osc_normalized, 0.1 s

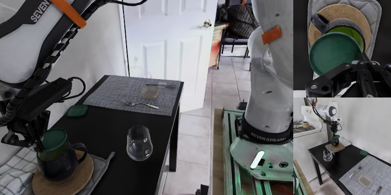R 569 254 167, -2 3 -100, -1 100 3, 2. Camera 171 507 542, 28 -79 -54, -95 -30 -5

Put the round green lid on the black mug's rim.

[-0.003, 0.008, -0.018, 0.000, 0.000, 0.000, 1.00]
